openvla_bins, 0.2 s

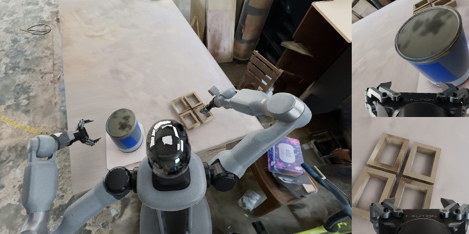R 193 -63 1259, -26 13 96, 72 -64 28, 95. L -431 68 1045, 41 -18 90, 42 91 0, 101. Camera 1937, -1 -52 -86

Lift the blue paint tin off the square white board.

110 129 118 136 118 106 255 133 123 124 132 124 152 255
